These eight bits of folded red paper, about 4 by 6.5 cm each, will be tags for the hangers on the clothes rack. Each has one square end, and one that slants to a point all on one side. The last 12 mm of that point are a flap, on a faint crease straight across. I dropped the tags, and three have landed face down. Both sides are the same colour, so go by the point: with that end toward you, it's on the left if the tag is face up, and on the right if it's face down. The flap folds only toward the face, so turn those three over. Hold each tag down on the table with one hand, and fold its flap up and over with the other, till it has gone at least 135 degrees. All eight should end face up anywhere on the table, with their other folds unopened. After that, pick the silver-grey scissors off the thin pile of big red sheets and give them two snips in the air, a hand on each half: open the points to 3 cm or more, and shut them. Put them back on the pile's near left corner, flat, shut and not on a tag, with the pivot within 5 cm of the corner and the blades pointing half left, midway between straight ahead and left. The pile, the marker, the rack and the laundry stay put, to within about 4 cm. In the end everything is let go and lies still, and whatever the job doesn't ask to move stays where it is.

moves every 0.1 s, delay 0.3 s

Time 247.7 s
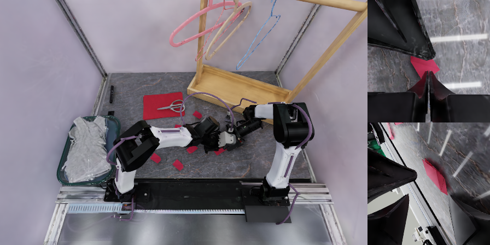C561 R546710329420555475553583516055 L539710329572569498496501400000

R499500506505500498486 L497515498
R499499505504500498493 L496520498
R499499505504500498494 L493523496499500504500
R498499505504500498500 L491524496498500505500
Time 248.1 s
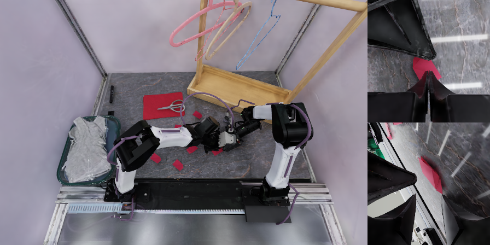C561 R544711329421555475552583518035 L539710329572569498496501400000

R498499505504500498500 L492518496498500504500
R498499505504500498500 L494513497
R499498505504500498500 L494510498
R500498505504500498500 L494510498
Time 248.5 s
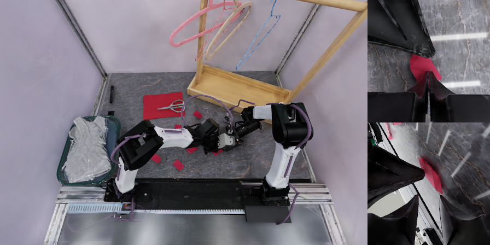C561 R544711329421556475553583518028 L539714328571570497496500400000

R500499503 L494510498
L494510497
L494510498
R501501498 L494510498
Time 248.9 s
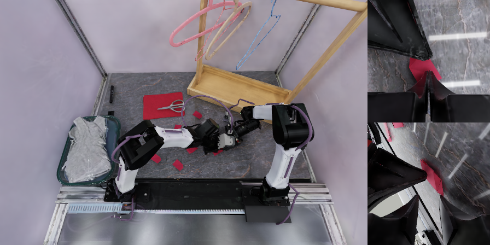C561 R544711330421557477553582521028 L539715328571570497496500400000

L494509498
L494509497
L494509497
L494509497
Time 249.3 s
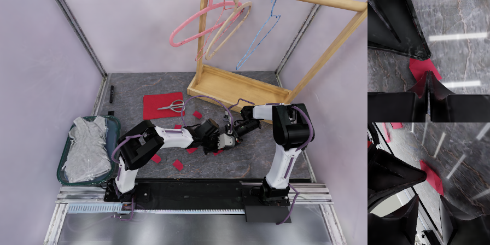C561 R544711330422558477554581521028 L539715328571570498496500400000

L494509498
L494509498
L494509498
L494509497
R498500500499500501495 L494509497
R496500501499500501495 L494509497
R495500500499500501495 L494509497
R494500499 L494509498
R493502499500500501495 L494509497
R493504499 L494509498
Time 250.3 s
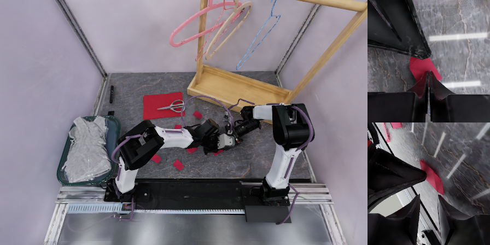C561 R544711330422558477554581521023 L539715328571570498496500400000

R494506500500501501494 L494509497
R494506501 L494509498
R495507502 L494509497
R495508501 L494509498
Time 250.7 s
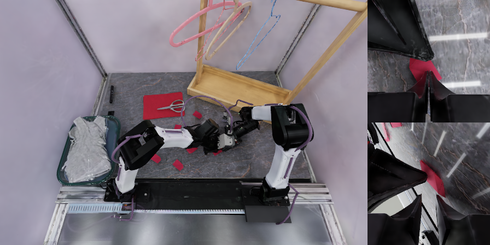C561 R543712329422558476554581521018 L539715328571570498496500400000

R496511501500500500500 L494509497
R497514501501500500500 L494509497
R498514502 L494509497
R498514501 L494509497
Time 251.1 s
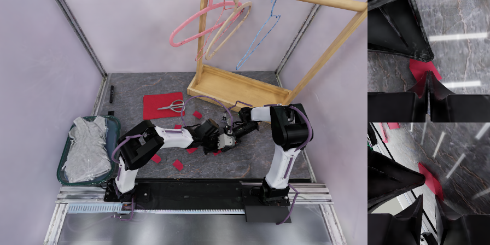C561 R542713329422559477555581521015 L539715328571570498496500400000

R498513500 L494509498499500503500
R498512500 L494509498499500503500
R495496500498501503500 L494509498499500503500
R492479499496502506500 L494509498499500503500
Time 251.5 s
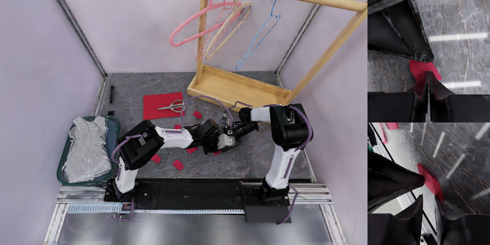C561 R542714329422559477555581521015 L539715328571570498496500400000

R493475500496502505500 L500493500501500499500
R495471501498501504500 L506477503502500496500
R497477503500500502500 L503474501501500498500
R499485506502499500500 L498471499500500501500
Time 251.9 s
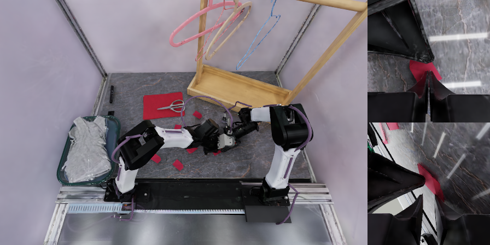C561 R542713329422559477555581521015 L539715328572570498496501400000

R498491506 L498472500
R498494505 L499472500
R498494505 L503472503
R499494505 L506471504502499496500
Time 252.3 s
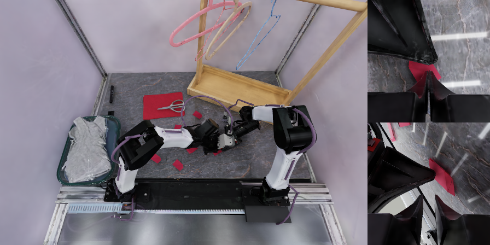C561 R542708328422558477554582520015 L538715328570571497496499400000

R499494505 L507471505503499496500
R499495505 L507471505503499496500
R499497503 L507473505503499496500
L507479505503500496500
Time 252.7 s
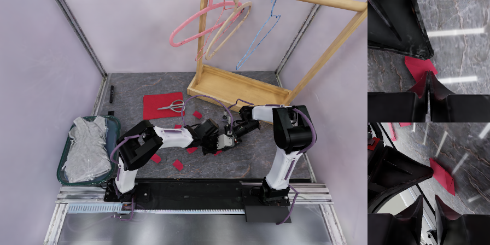C561 R541708328422558477554582520015 L537715327568573495496498400000

L504490503
hold
L498506499
L499506500
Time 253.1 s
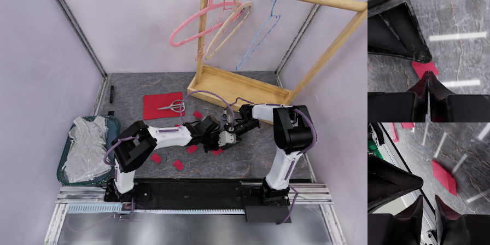C561 R541707329422558477554581521015 L539707328571570497496501400000

L499505500
L499505500
L499505500
L499505500
L499505500
L499505500
L500505500
R506488505500501500523 L490496513500495500500
R512476510500501500523 L481487526500491500500
R516479514500501500536 L486493511500495500500
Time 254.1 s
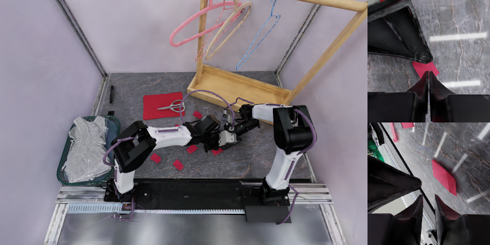C561 R541707329422558477554581521015 L539706328571570498496501400000

R519487514499501501521 L493499493500500500500
R512501503497501500514 L499502484
R504512494495500500500 L501503484500503499500
R499517490495499500500 L502499493
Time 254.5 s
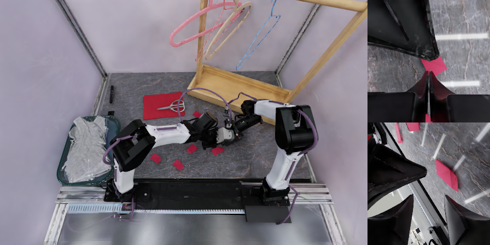C561 R543702333422558479554581523050 L536707332571571500500501400000

R497519490495499500500 L502498500501500497500
R498518490495499500500 L501498500
R498515492496500500500
R499513493496500500500
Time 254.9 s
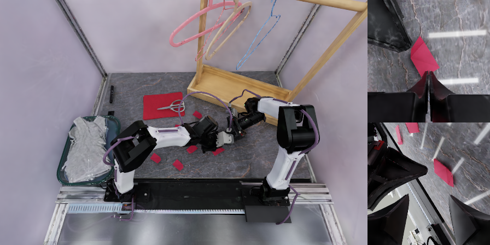C561 R545701335421558480554581523057 L536710328570572498497500400000

R500512493496500500500
R500512494496500500500
R500512494496500500500 L500497500
R500510494496500500500 L501496501
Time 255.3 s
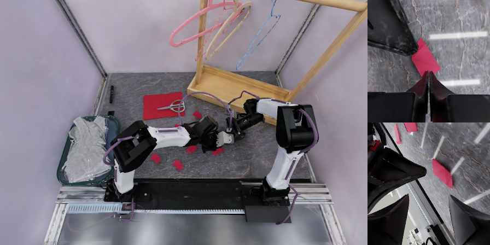C561 R545702334421558480554581523057 L536710329570571499497501400000

R500506496 L501496500
R499502499 L501496500
L501496499
L500496500
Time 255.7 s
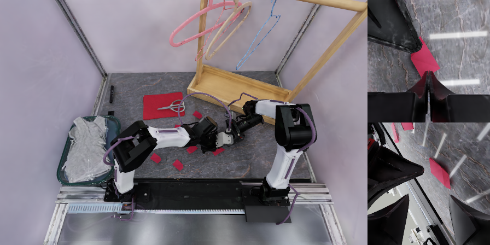C561 R545705333422558478554581521057 L536710328570571499497500400000

L500496499
L500497499
L500498499
hold
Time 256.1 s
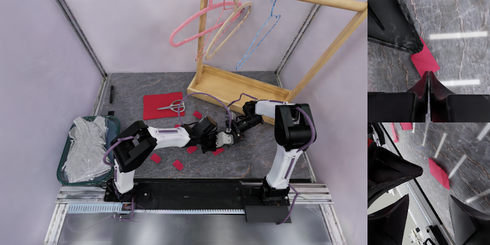C561 R545705333422558478554581521057 L536710328570571499498501400000

hold
hold
R499504498 L501502499
R498509497 L501504499
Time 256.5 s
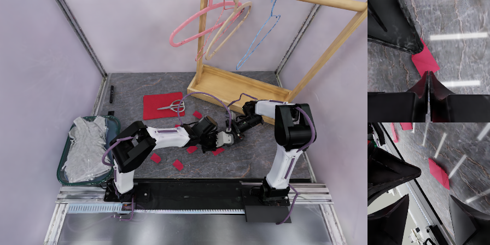C561 R545705333422558478554581521057 L536709328571570499498501400000

R498514497 L501505499
R497517498 L501506500
R496515500 L501507500
R495512501 L501507500
R493507501 L501508500
R492506499 L500508500
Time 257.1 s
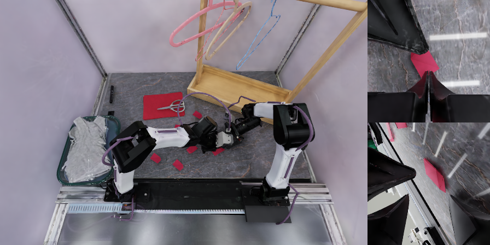C561 R544709331422558476554582520057 L536709328571570499498500400000

R491505498 L500508500
R491504497 L500509500
R493504498503499499489 L500509500
R496503500504499499489 L500509500
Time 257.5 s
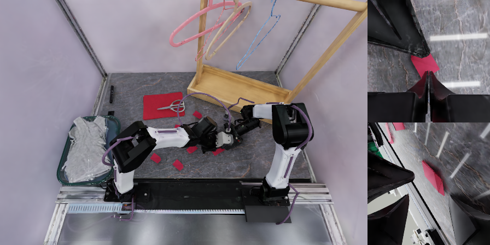C561 R543710331421557477554582517057 L536710328572570499498501400000

R498502501504499499481 L500511500
R500499504504500499488 L500513500
R500498504503500499486 L500517500
R500498503503500499494 L500521500
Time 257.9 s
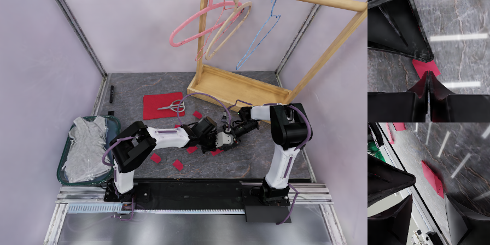C561 R541711329421556476553583518045 L536710328572570499498501400000

R500498503502500499494 L497525499499500503500
R500498503 L494529497498499505500
R500497502 L494525497498499505500
R500497502 L497520499498499504500
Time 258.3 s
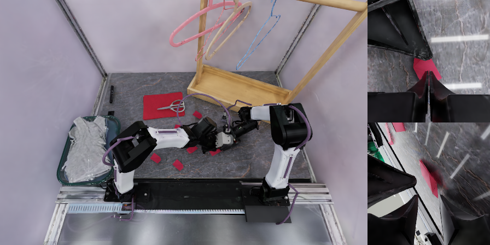C561 R541712329421556476553583519029 L536710328573569500498502400000

R499497502 L499515500499500503500
R500497502 L499514501
R500498501 L499514500
L499513500
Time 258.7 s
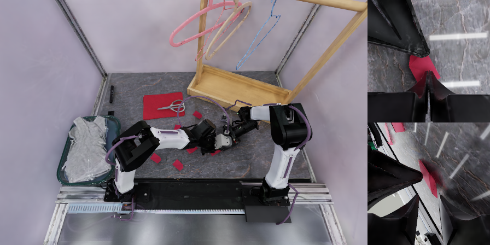C561 R541712330421557477554582519028 L535714328571570499498500400000

L499512500
R500498500 L498510500
R500498499 L498510500
L498509500
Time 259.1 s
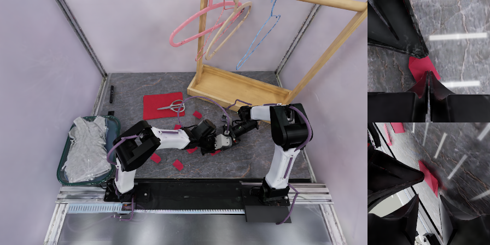C561 R541712330422558477554582520028 L535715328571570499498500400000

L498509500
L498509500
L498509500
L498509500
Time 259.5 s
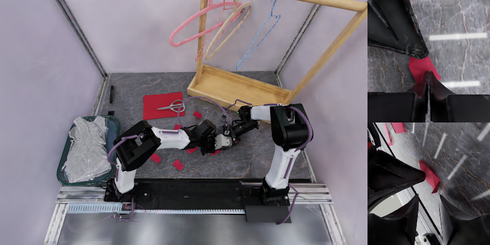C561 R541711330422558478554581521028 L535715328571570499498500400000

L498509500
L498509500
L498509500
L498509500
R498500501500500500506 L498509500
R496501501500500500506 L498509500
R496501501500500500496 L498509500
R496500501500500500494 L498509500
R496500501501500500491 L498509500
R496500501 L498509500
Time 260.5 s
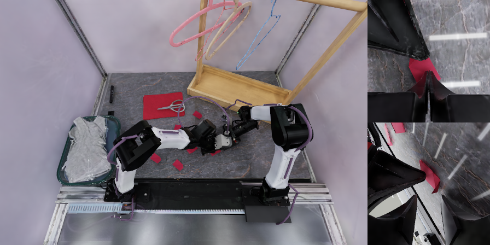C561 R541711330422558477554581520032 L535715328571570498498500400000

R495500501502500501495 L498509500
R493501501 L498509500
R493503502502500501495 L498509500
R493504502 L498509500
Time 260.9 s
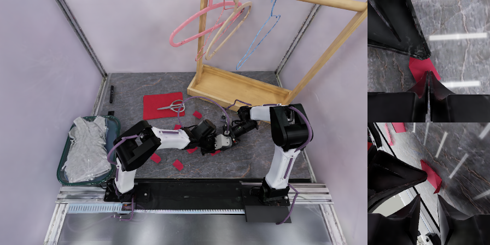C561 R540711329422558477555582519023 L535715328571570498498500400000

R493506503503500501494 L498509500
R493507503 L498509500
R493509503503499501500 L498509500
R494510504503499501500 L498509500
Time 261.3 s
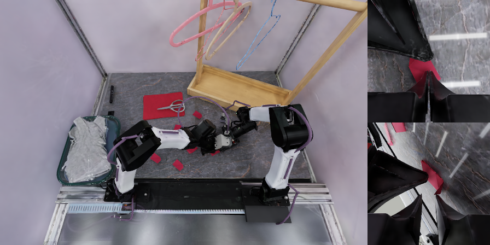C561 R539711328422558477555581518017 L535715328571570498498500400000

R496513504503499501500 L498509500
R498517504503499500500 L498509500
R498517504 L498509500
R498516504 L498509500
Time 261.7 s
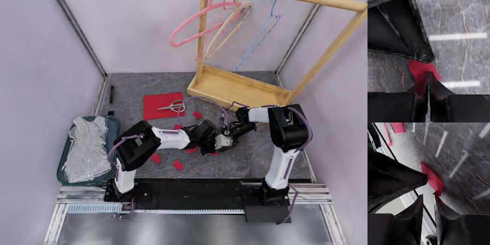C561 R539712328422558477555581519014 L536715328571570498498500400000

R498515504 L498509500
R499514504 L498509500
R496498504501500502500 L498509500
R493481504499502506500 L498509500
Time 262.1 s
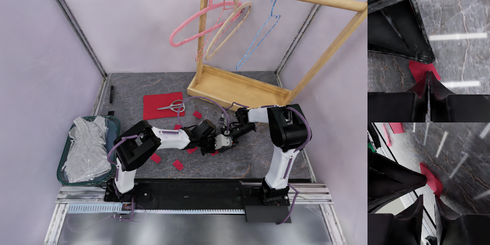C561 R538713328422558477555581519014 L536715328571570498498500400000

R494475504500501505500 L504493503501500499500
R495470504500501504500 L510477506503500495500
R497474505502500501500 L506474504502500498500
R499479506503499499500 L501471502501500500500
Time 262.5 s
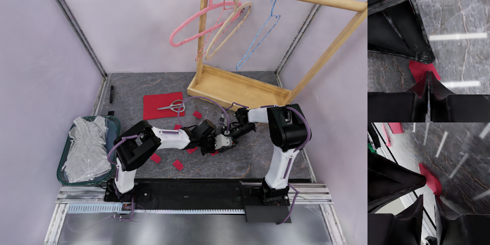C561 R538713328422558477555582518014 L536715328571570498498500400000

R500484505 L500473501
R500488503 L500475501
R501489502 L501475502
R500490503 L504474503503500497500
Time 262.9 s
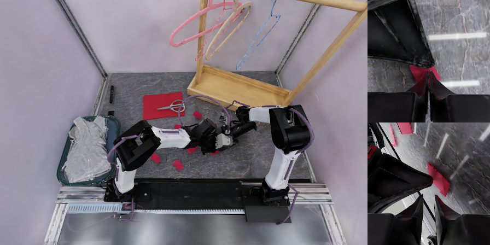C561 R538710328421557478554582520014 L536714328571570498498500400000

R500490503 L505472504503500496500
R500490503 L506472505504500496500
R500490503 L506474505504500496500
R501493502 L505482504503500497500
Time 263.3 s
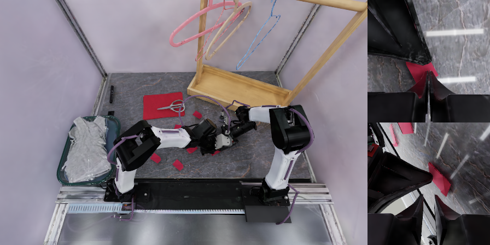C561 R538709328421557477554582519014 L534715327568573496498497400000

R501497501 L501494502
L498504499
L497507499
L498506499
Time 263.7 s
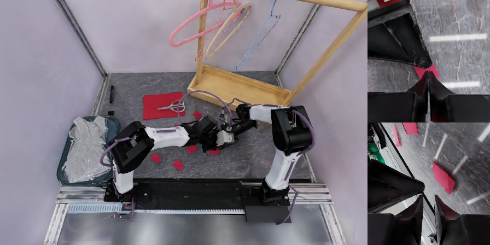C561 R538707329421558478554581521014 L537706329572569499498501400000

L499505499
L499505499
L499505499
L500505499
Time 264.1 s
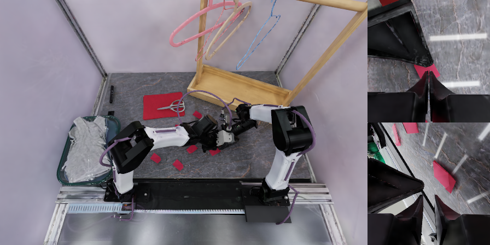C561 R538706329422558477555581521014 L536707328571570499498501400000

L499504499
L499504499
L499504499
L499504499
R502498495500502501500 L496502504496495502514
R504494490500504502500 L492500508493490503506
R505490484500507503500 L486498515488482506505
R505485480501509504500 L482495521484476507500
R503481482502512506505 L476491532479467509505
R501479485503514508505 L472490538476461510505
R498478486502516509507 L466492540472454511506
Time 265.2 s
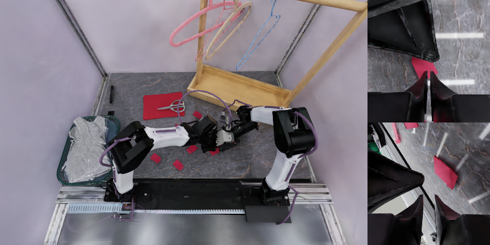C561 R539706326422558478555581519014 L534707328569572500504496400003

R496477486502517510500 L462495539469449512500
R493476489502519511506 L457497539467444513505
R491476491502520512500 L455497541466440513500
R488476496502521513507 L453498542466436513506
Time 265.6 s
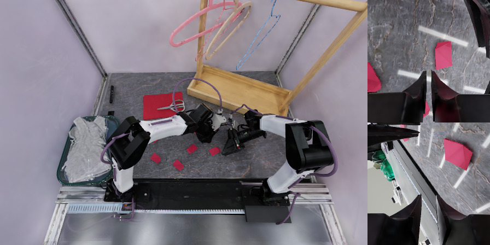C561 R540701320418556490555582514020 L528704340562578508538479410007

R486476499501521513500 L452498543466433512500
R483477504501522513507 L451500542467431512507
R480477507501522513500 L450500541468429512500
R476479510502521513506 L450502540470429512506
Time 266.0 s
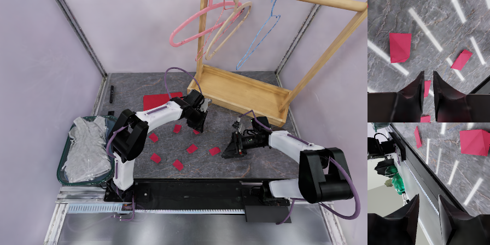C561 R538694316414551507551586506028 L516702353547587514580465451013

R474481515502522511500 L451503538472430512500
R473483521503523510506 L452504536475432512505
R473483524503524510500 L453505533477434512500
R474484527504524510505 L456505529480439512505
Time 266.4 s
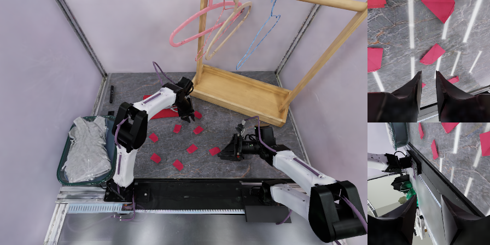C561 R533689314412542524543590498035 L504702368529595514593468519020

R475484529505524510500 L457506527482443512500
R477485529506522509500 L461507522484449511500
R479486529506521508500 L463507518486454511500
R481488528506518508500 L466510512488461510500
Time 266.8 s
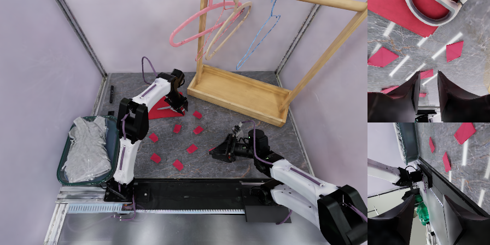C561 R524687316415538536537592491040 L495703380515599509568483572025

R483488527507516508500 L470511508489467509500
R489487523507513507500 L475512502491477508500
R494483518508510507500 L480512499493485506500
R498478515509507507500 L483510496495490505500
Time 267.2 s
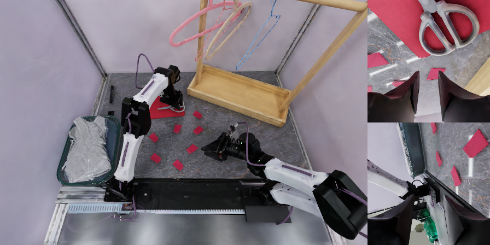C561 R516687321419536546533593485041 L489705389506600504536494593026

R499480512508505506500 L485508496496493504500
R499483509507504506500 L485508496496494504500
R499483508507503505500 L486506497497495504500
R499484507507503505500 L486504498498495504500
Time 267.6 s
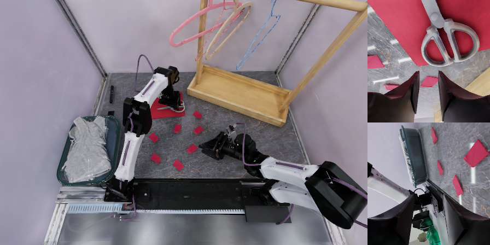C561 R514688324422535552531594484041 L487708390503600500525499597026

R499488504506502504500 L486504498497495504500
R499491502504501503500 L486503498497495503500
R499496500 L487502498498495503500
L488502499498496503500
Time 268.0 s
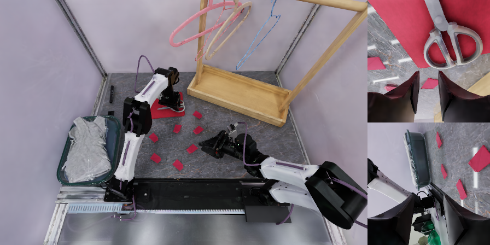C561 R514685326423531555528595486041 L486709389502600499524500597026

R501504498 L491502498498497503500
R501505498 L495499498
R501505497 L499499497
R501505497 L501498498
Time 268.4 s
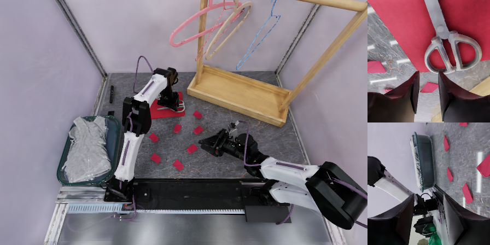C561 R514682327422527557525596490041 L484709389500600499521501598026

R501504498 L501498499
R501503499 L501499500
R500502499 L502498501
L502498501
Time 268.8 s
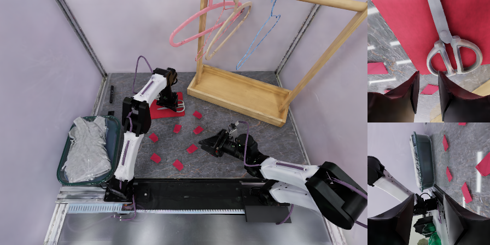C561 R514683326422527557526596489041 L483710389499600497520503598026

L502498501
L502499501
L502499501
L502499501
L502499501
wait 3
L503506499
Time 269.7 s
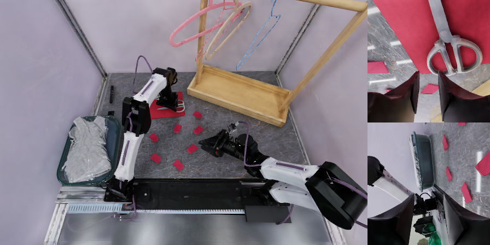C561 R514683326422527557526596489041 L483709389499600498520503598026

L504511499500499499500
L503516499
L502521498
L502520498
L503518500
